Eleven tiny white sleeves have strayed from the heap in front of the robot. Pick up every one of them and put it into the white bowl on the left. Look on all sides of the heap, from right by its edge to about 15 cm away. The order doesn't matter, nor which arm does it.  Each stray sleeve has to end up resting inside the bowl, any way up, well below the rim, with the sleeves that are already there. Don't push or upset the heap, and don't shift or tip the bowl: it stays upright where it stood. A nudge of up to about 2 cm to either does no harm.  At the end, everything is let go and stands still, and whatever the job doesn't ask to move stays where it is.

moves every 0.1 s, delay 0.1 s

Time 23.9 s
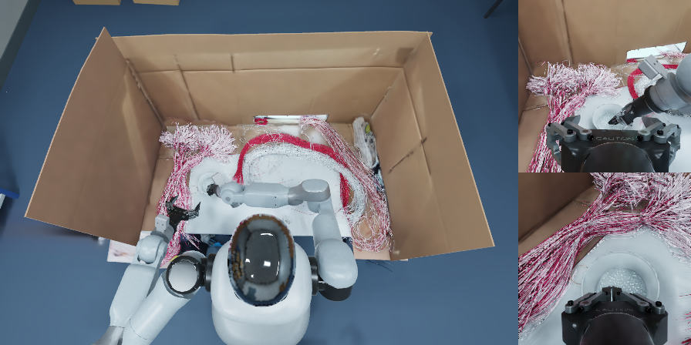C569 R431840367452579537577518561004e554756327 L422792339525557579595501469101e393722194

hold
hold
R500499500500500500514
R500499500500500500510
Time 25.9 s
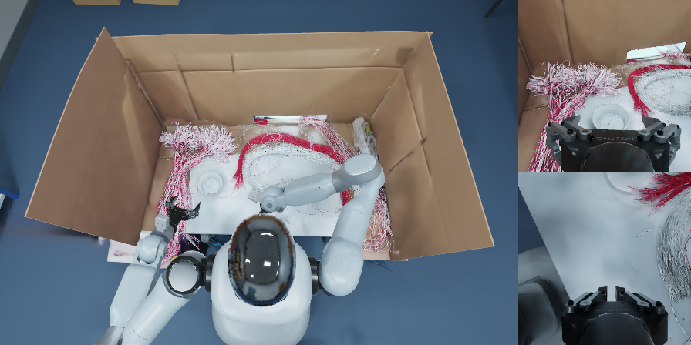C569 R506836327494600503542500591014e587712335 L422792339525557579595501469101e393722194

R538519480497494493500
R529519484498498497500e496492502
R517516488e489490505
R511512495
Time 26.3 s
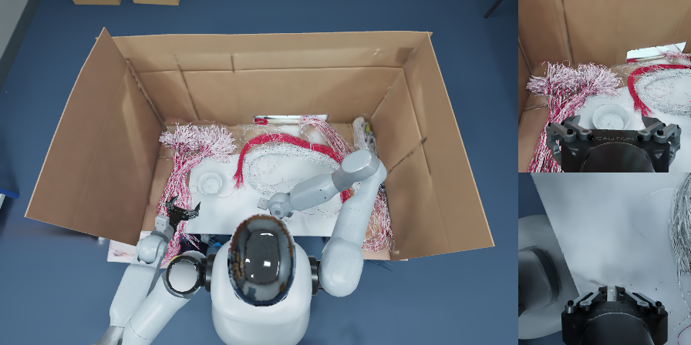C569 R518843320500600499538501593014e585707337 L422792339525557579595501469101e393722194

R505507499
R503503498e495498502
R501501498e495497502
hold
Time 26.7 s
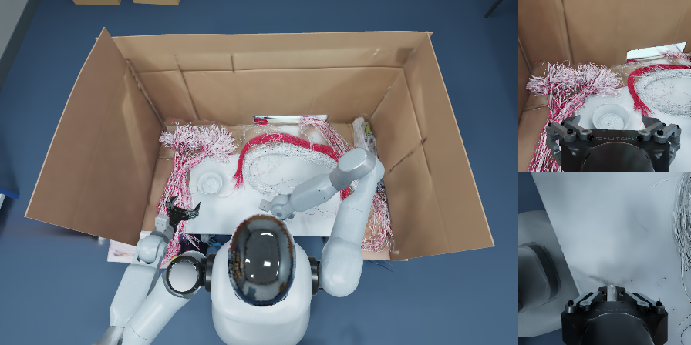C569 R519844321500600500537500593014e583706338 L422792339525557579595501469101e393722194

hold
hold
R501504499
R501507500
R501508500e481493507
